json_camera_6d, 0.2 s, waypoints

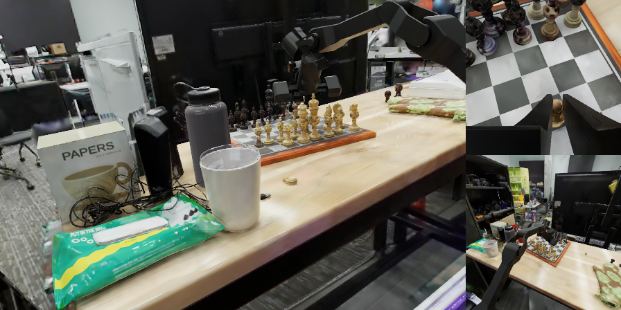R 216 -154 936, 7 48 88, 99 -11 -2, 7. Camera 295, -11 -93 -35
{"arm": {"position": [0.216, -0.154, 0.936], "rotation": [-0.085, -0.873, 0.481, 0.994, -0.107, -0.020], "gripper": 0.007}}

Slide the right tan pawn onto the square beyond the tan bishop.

{"arm": {"position": [0.218, -0.160, 0.927], "rotation": [-0.079, -0.854, 0.514, 0.994, -0.107, -0.026], "gripper": 0.001}}
